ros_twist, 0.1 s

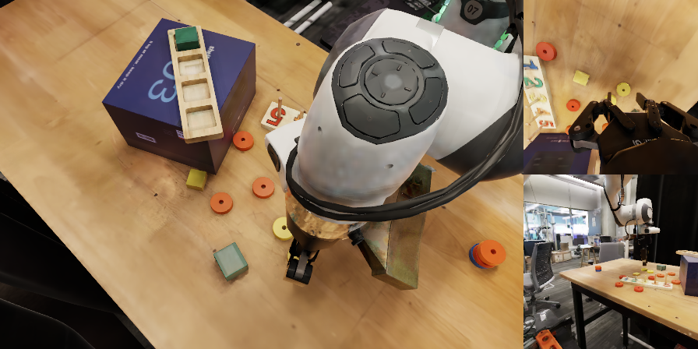R 689 133 45, 3 -3 -100, 87 50 1, 55. Camera 830 208 556, -30 -35 -89, -75 66 0

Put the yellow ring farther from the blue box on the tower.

twist: {linear: {x: 0.007, y: -0.006, z: -0.026}, angular: {x: 0.00, y: 0.00, z: 0.00}}
gripper: {position: 0.055}
